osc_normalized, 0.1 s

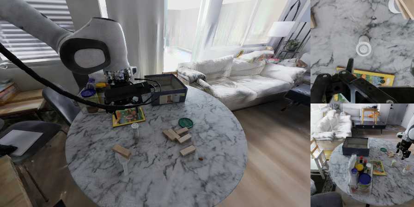R 546 -143 165, 3 -3 -100, -86 50 -4, 88. Camera 300 -466 505, 67 47 -58, 58 -82 1

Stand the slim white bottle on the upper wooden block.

[0.016, -0.009, -0.018, 0.002, 0.006, 0.017, -1.00]
